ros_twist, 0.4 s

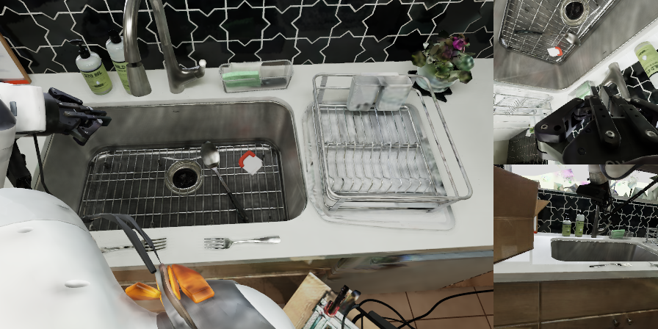R 649 -137 233, 4 -68 -74, 98 -13 17, 13. Camera 154 -13 741, 33 -40 -86, -76 -65 1

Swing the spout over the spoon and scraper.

twist: {linear: {x: 0.103, y: -0.134, z: 0.149}, angular: {x: -0.41, y: 0.19, z: 0.32}}
gripper: {position: 0.013}
